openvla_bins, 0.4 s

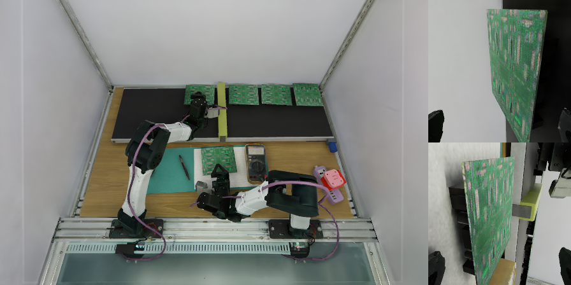R 19 132 951, -9 -64 77, -5 -77 -64, 87. L -71 -192 1094, 1 -63 77, -2 77 63, 86. Camera 950, 0 -51 -86

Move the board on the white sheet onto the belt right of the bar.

123 118 136 128 123 129 253 128 128 129 128 127 126 247
